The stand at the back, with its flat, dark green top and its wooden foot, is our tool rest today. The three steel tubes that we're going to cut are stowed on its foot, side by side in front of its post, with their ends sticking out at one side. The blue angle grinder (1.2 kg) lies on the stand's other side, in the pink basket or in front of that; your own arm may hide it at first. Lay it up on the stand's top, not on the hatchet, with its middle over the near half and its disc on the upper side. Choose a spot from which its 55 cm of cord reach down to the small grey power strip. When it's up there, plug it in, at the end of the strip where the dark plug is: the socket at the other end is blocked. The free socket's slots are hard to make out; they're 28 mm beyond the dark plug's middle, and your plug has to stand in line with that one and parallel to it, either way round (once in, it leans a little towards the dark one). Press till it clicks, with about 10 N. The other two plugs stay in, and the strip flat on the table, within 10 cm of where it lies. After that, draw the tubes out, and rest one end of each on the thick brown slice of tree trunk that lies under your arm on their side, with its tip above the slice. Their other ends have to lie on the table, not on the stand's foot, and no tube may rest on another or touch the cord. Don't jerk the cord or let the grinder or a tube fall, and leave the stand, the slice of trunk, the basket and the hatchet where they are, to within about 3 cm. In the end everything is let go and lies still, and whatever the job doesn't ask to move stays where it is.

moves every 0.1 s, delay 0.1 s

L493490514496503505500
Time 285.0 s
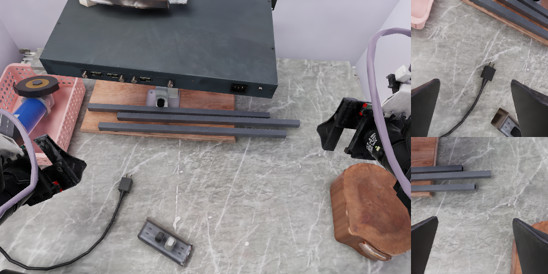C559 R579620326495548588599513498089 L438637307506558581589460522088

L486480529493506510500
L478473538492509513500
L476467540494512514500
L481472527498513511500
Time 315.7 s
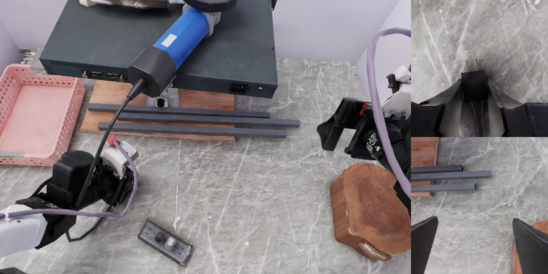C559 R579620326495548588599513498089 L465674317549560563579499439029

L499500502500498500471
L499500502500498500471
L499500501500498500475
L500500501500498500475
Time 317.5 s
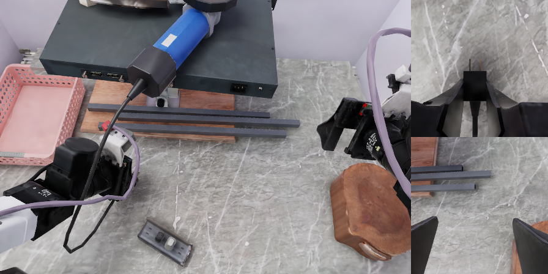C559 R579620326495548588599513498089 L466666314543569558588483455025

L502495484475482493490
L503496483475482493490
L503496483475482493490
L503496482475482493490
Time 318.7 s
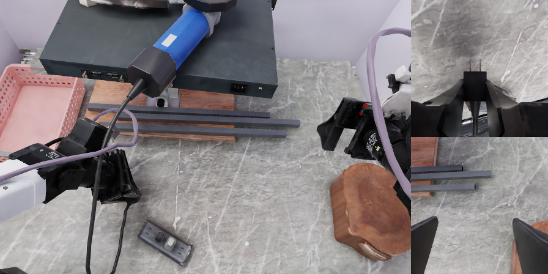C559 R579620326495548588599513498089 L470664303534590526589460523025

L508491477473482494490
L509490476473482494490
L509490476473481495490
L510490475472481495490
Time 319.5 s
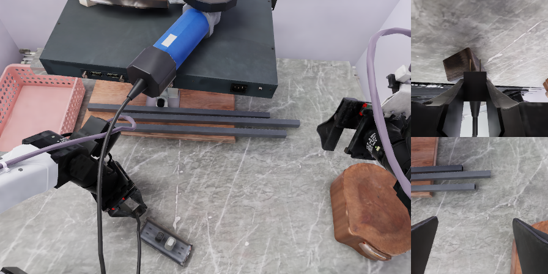C559 R579620326495548588599513498089 L474663294536593499570474567025

L511488476475485496490
L509488478477487496490
L507489482482491497490
L507489483483492497490
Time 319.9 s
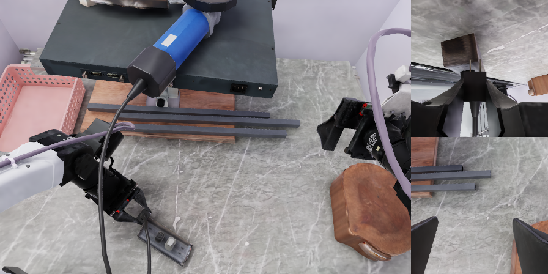C559 R579620326495548588599513498089 L477662291539591488559485580025

L507489483483492497490
L507489481482492497490
L507490480482492497490
L505490482485494498490
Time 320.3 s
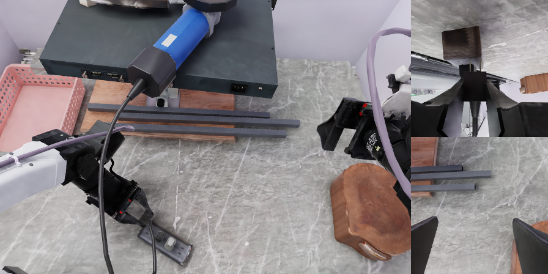C559 R579620326495548588599513498089 L478662289542589483552492585025

L503491484487496498490
L501492485489498499490
L500493486490499499490
L500493486491500499490
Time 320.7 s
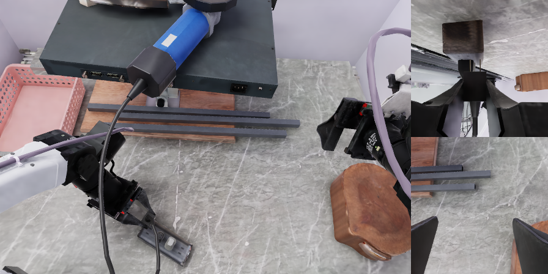C559 R579620326495548588599513498089 L479661288543588481548495587025

L500494487491500499490
L500494488493500499490
L499495491494500500490
L499496495497500500490
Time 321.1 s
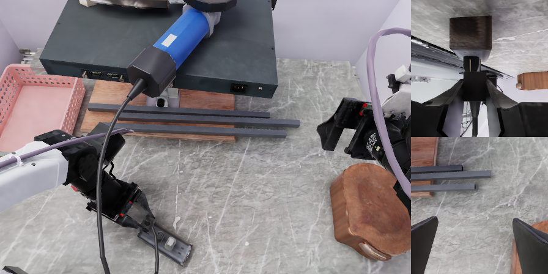C559 R579620326495548588599513498089 L479660286544587476548500588025

L500496498
L500498501
hold
hold
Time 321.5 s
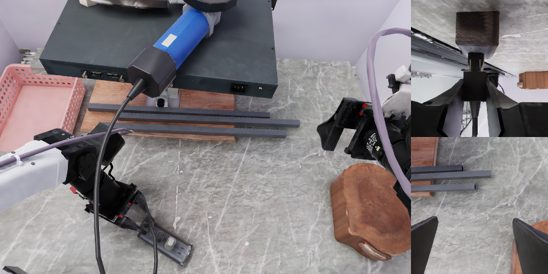C559 R579620326495548588599513498089 L479659284544586473548503588025

hold
hold
hold
hold
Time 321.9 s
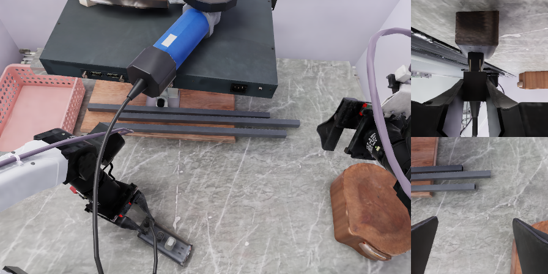C559 R579620326495548588599513498089 L479659284544586474548503588025

hold
hold
hold
hold
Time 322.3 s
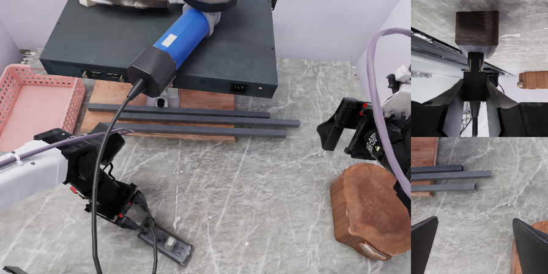C559 R579620326495548588599513498089 L479659284544586474548503588025

hold
hold
hold
hold
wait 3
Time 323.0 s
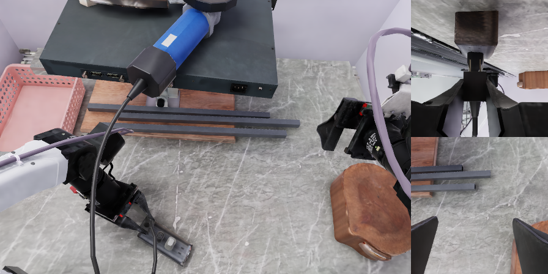C559 R579620326495548588599513498089 L479659285544586474548502588025

hold
hold
hold
hold
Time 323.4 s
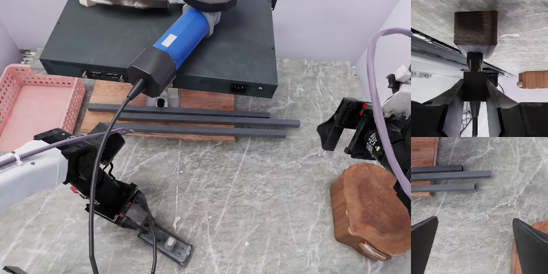C559 R579620326495548588599513498089 L479659285544586474548502588025

hold
hold
hold
hold
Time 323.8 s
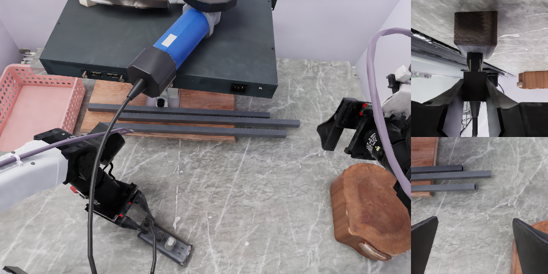C559 R579620326495548588599513498089 L479659285544586474548502588025

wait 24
L501501499
L501502499
L501504499
L501505499
L501506498
L500508497
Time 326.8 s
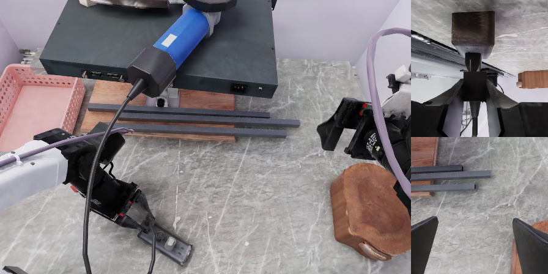C559 R579620326495548588599513498089 L480659285544586475548501588025

L500509496
L499511495
L499511494497500501490
L498511493497500502490
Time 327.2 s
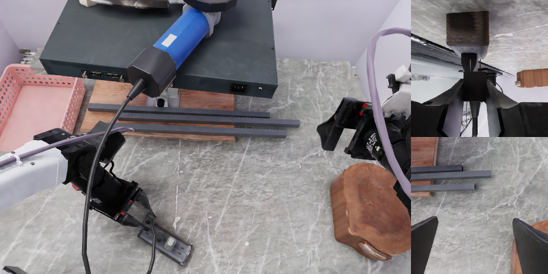C559 R579620326495548588599513498089 L480660286545586477548498588025

L498510492496500502490
L498510492496500502490
L498510491496500502490
L498510492496500502490
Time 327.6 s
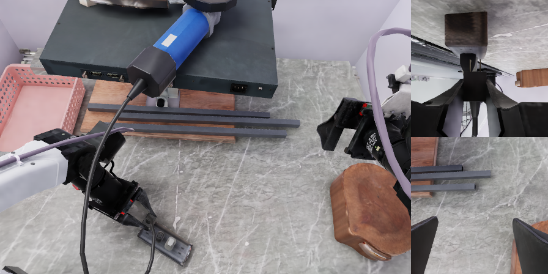C559 R579620326495548588599513498089 L480660287545586477548498588025

L498509492496500502490
L499506495497500502490
L500504498
hold
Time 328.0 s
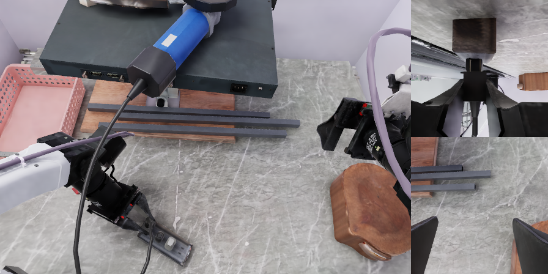C559 R579620326495548588599513498089 L480662285544586475548501588025

hold
hold
hold
hold
L500499500
L499499499
L499499499
L499500499
L500499499
L500499499
L499500499
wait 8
L500502500499500500490
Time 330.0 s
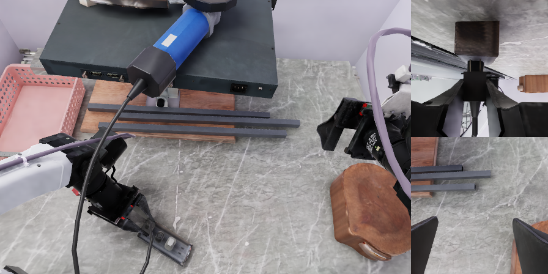C559 R579620326495548588599513498089 L479663284543586474548503588025

L499505499498500501490
L499505499
L499505499
L500505500
L500504500
L500504500
L500504500
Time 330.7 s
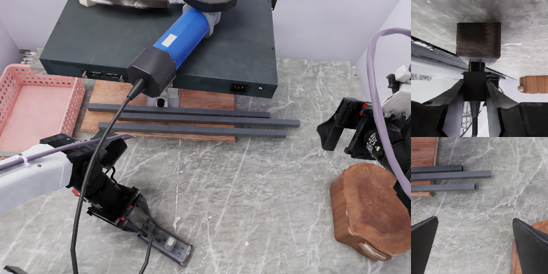C559 R579620326495548588599513498089 L479663284543586473548503588025

L500503500
L500503500
L500503500
L500500500500500500490
L500497499502500499490
L500496500
L500495500
L500496501
L500496500
L500496500
L500496501
L500496501
L500496501
L500496500
L500497500
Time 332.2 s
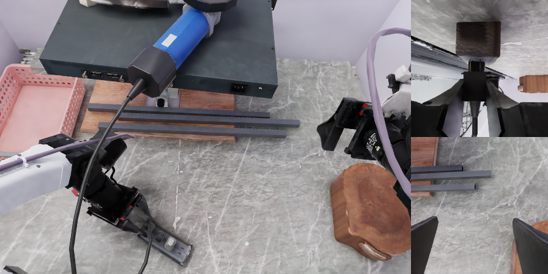C559 R579620326495548588599513498089 L479663284543586474548502588026

hold
hold
hold
hold
L500501500
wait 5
L500501502
L500501502
L501501502
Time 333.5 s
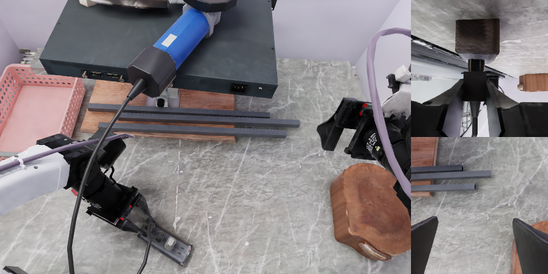C559 R579620326495548588599513498089 L479662284544586475548502588026

L501501502
L501500502
L501500502
L501500502
L501500502
L501499502
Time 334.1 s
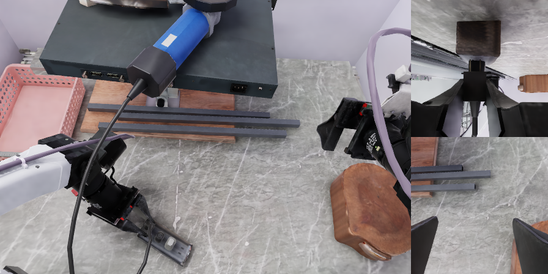C559 R579620326495548588599513498089 L479663284543586474548503588026

L501499502
L501499502
L501499502
L501499502
L501499502
L501499502
L501499502
L501499502
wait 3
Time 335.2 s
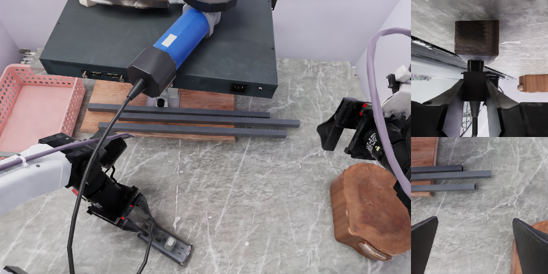C559 R579620326495548588599513498089 L479662284543586474548502588026

hold
hold
L501500501
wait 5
L499503500498500500490
L499505499497500501490
L499507498496500501490
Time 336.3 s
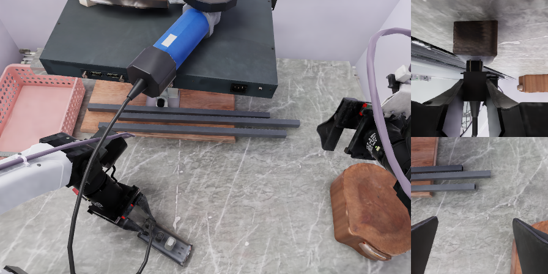C559 R579620326495548588599513498089 L480663285543586474548503588026

L499505498
L499505498
L499504497
L499504498
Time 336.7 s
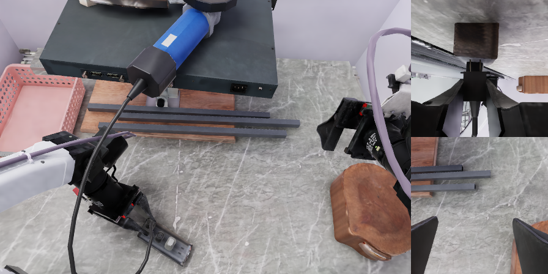C559 R579620326495548588599513498089 L480663285543586472547505588026

L499504498
L499504498
L499504498
L499504498
L499504498
L498501498502501500490
L498497497504501500490
L498496497503501500490
L498496497503501500490
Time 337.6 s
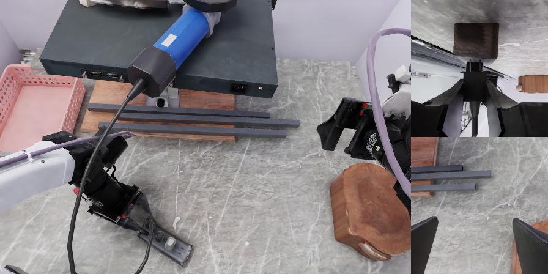C559 R579620326495548588599513498089 L480663285544586472547504588026

L498496496
L499496496
L499496496
L499496496
L499496496
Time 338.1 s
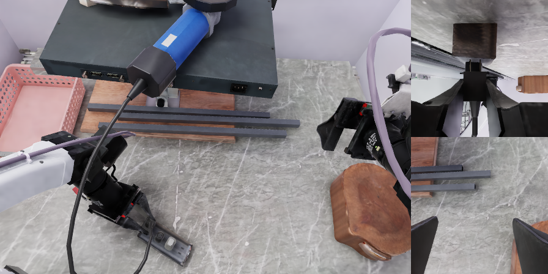C559 R579620326495548588599513498089 L479663285543586473547504588026

L499497496
L499498495
L499501495
L499502494
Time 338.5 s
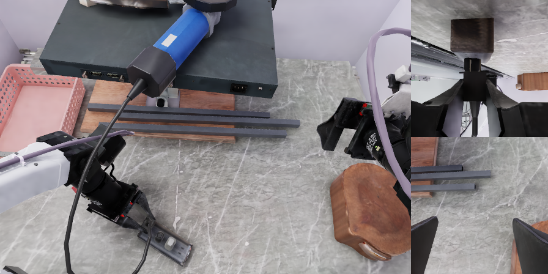C559 R579620326495548588599513498089 L480661285544586476548501588026

L498503495
L498502496
L499501498
hold
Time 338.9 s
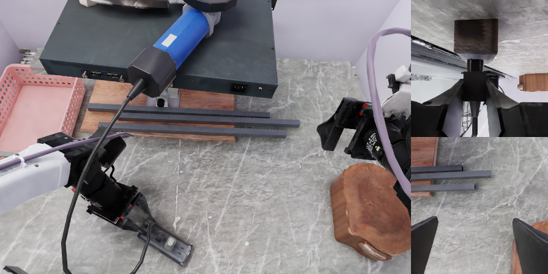C559 R579620326495548588599513498089 L479662284544586474548502588026

hold
hold
hold
L501501500
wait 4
L501501501
L501502502
L501502502
L501502502
L501501502
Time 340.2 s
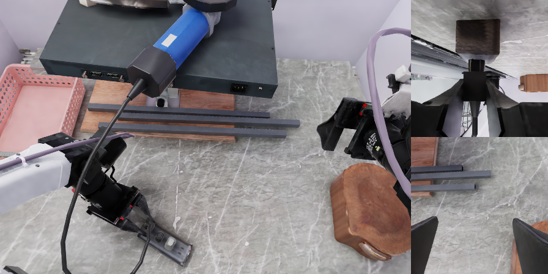C559 R579620326495548588599513498089 L479662284543586474549502587026

L501501502
L501501502
L501500502
L501500502
hold
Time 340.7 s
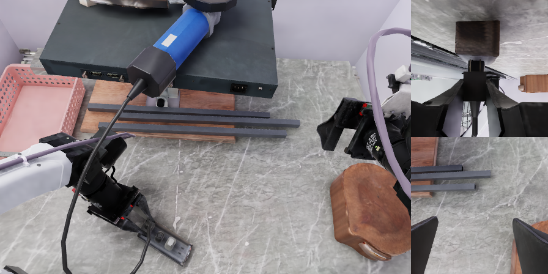C559 R579620326495548588599513498089 L479662284543586474549503587026

hold
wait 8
L500502500499500500490
L500505500497500501490
L500506499497500501490
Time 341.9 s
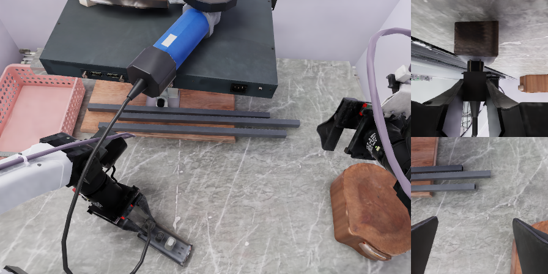C559 R579620326495548588599513498089 L479663284543586473549503587026

L500504500
hold
hold
hold
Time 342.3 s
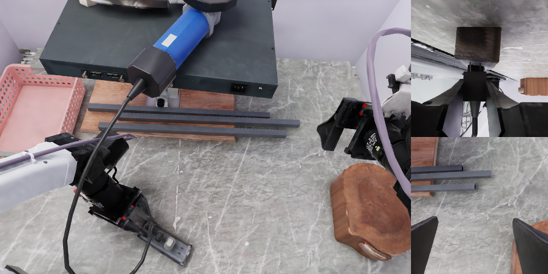C559 R579620326495548588599513498089 L479664284542586471549505587026

L499503500
L498507500500500501490
L496511500500500502490
L494515499500500504490
L492518499501500505490
L489520498501500507490
L487521497500500508490
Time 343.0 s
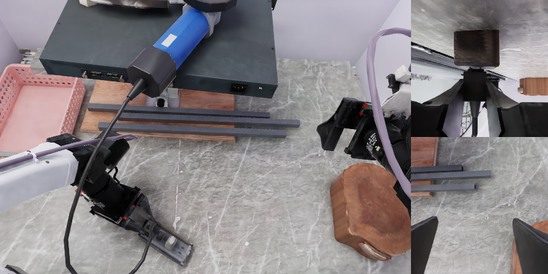C559 R579620326495548588599513498089 L480665285543586472548504587026

L488520497500500508490
L486522496500500509490
L484524496499500510490
L483526496499500512490
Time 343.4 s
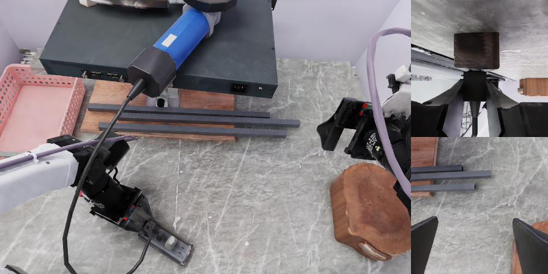C559 R579620326495548588599513498089 L480666285543586472548504587026

L482525496500500512490
L482525496500500512490
L482525496500500512490
L482524495499500512490
L482524495499500512490
L482524495499500512490
L482524496499500512490
L482524496499500512490
L482524496500500512490
L491512498500500506490
L500500500500500500490
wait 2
L499502500500500501523
L499502500500500501523
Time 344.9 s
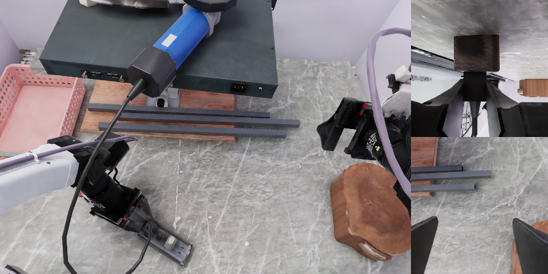C559 R579620326495548588599513498089 L480667285543586472548504587025

L499502500500500501521
hold
hold
hold
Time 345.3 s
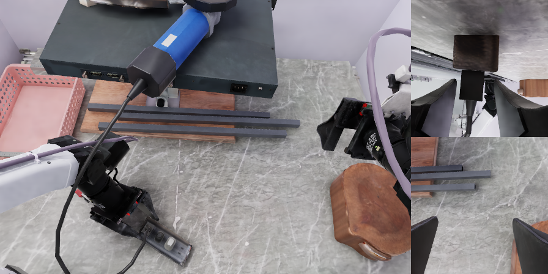C559 R579620326495548588599513498089 L479667285543586472548504587047

hold
hold
hold
hold
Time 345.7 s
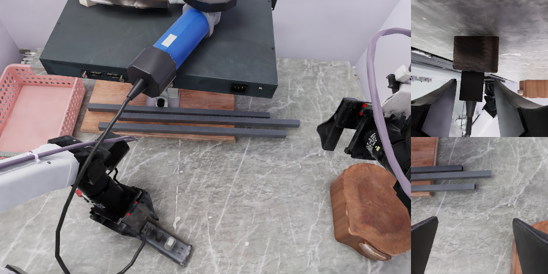C559 R579620326495548588599513498089 L479667285542586472548504587047

hold
R499507504498493497460 L491493504
R499514508496486494460 L482486508
R497519511494481492460 L468482507501498503500
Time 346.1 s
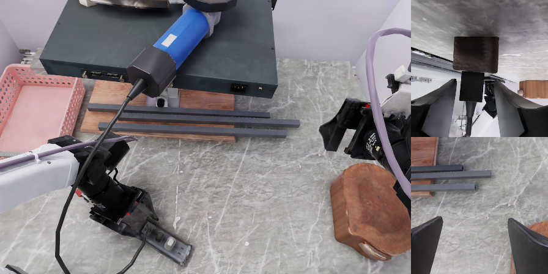C559 R578620326494549587599512501064 L479667285542586472548505588047

R497518512495479491483 L459480505503497505500
R495511510497481492488 L463482498504499505500
R495506508498481493500 L461483492505499507500
R496500507500482493500 L457487488504498509500
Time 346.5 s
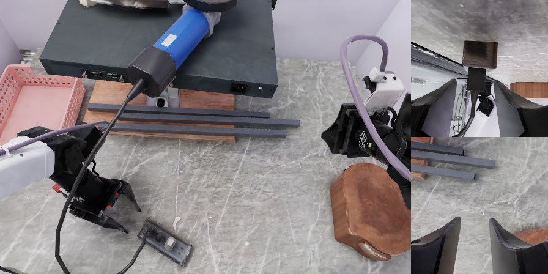C559 R578629330484557580599506515034 L469663288540589477541505591047

R497504508499482493500 L451490485503497510500
R497507505498485495500 L460494484501498509500
R496509503497485495500 L461496481500499509500
R496507504497485495500 L460496480500499510500
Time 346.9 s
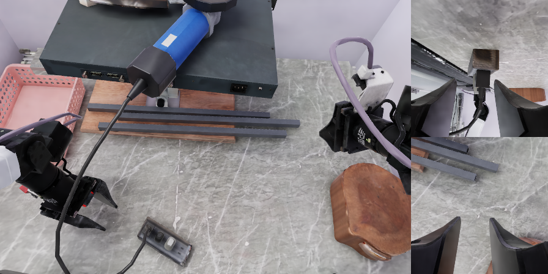C559 R578631332476560577596501529034 L457660288535593485534502594047

R496508506497483494500 L453495480501497511500
R497507504497486496500 L462495482500498509500
R498509502496486496500 L462496481500499509500
R497509502496485496500 L461497480499499509500
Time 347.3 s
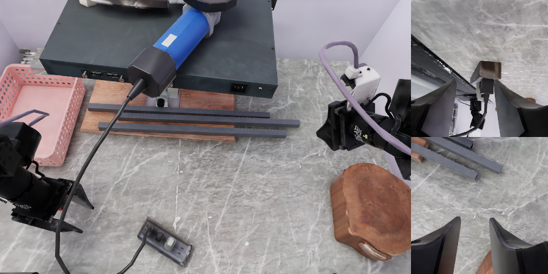C559 R578634335470564571591497541034 L445658287527596491526501596047

R497509504496484495500 L454496480500498510500
R497508502496486496500 L464496481500500509500
R497509501496486496500 L465496481500501509500
R496509501496485496500 L463495482501501509500
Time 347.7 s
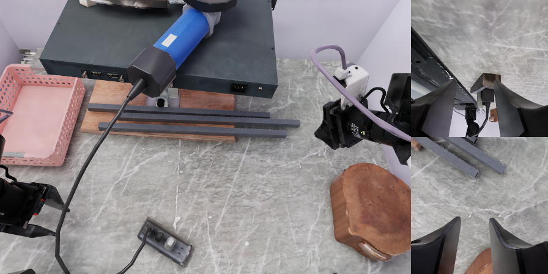C559 R578637337466568565586494551034 L433657285520598495519501598047

R496511503495484496500 L455493483502498510500
R496509501496486497500 L464493485501500509500
R495513501494483496500 L480494489500504506500
R494515502494480494500 L492494494500506504500
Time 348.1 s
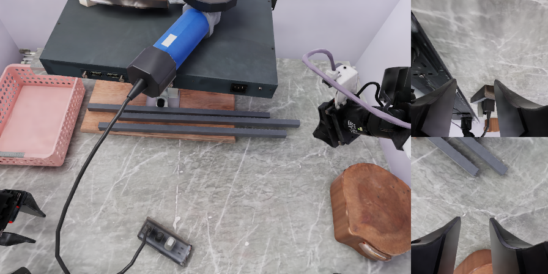C559 R578641339463572559579491561034 L422657281514599497512501599047

R494518506492476493500 L495494497501505503500
R493522505491474492500 L496494498501504502500
R492523502490473492500 L496494498501503502500
R490522500490472492500 L497493498501503502500
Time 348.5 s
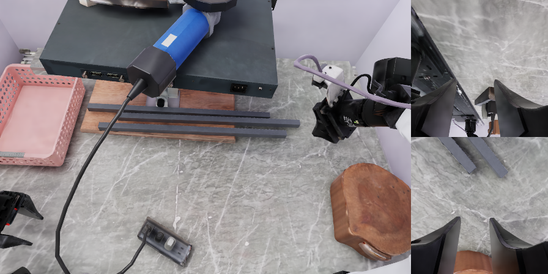C559 R580646344460579547566489575034 L421657281512599496514502599047

R491522499490472492500 L497494499501502502500
R493522499490473492500 L498495499
R494524498489473491500 L499498499
R496524497489473490500
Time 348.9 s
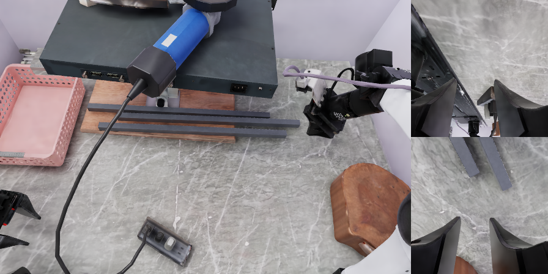C559 R578652348457585532545489589034 L421655280511599497517501599047

R496522496489475490500
R497520494489477491500
R498516492489481492500
R499511489491486495500
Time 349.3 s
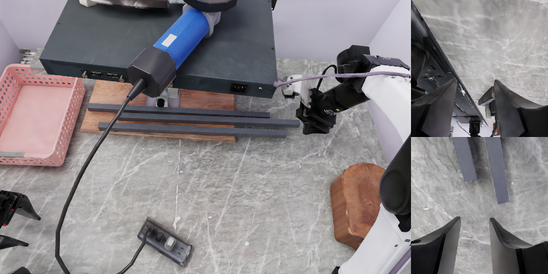C559 R577659353460590518523491597034 L421655280511599497517501599047

R499509487491489496500
R499508487491490496500
R498508490491489496500
R497510491491489496500
